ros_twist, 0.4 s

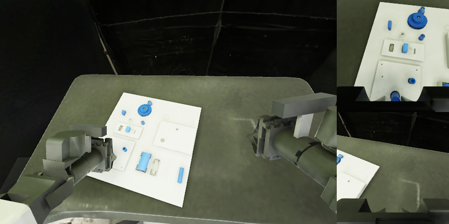R 332 -248 159, 78 12 -62, 16 -99 1, 30. L 306 212 42, 61 -6 -79, -11 -99 -1, 32. Camera 189 -28 543, 51 5 -86, 1 -100 -5

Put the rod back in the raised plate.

right_twist: {linear: {x: 0.000, y: 0.000, z: 0.000}, angular: {x: 0.00, y: 0.00, z: 0.00}}
right_gripper: {position: 0.030}
left_twist: {linear: {x: -0.001, y: 0.000, z: -0.001}, angular: {x: -0.01, y: -0.01, z: -0.01}}
left_gripper: {position: 0.031}
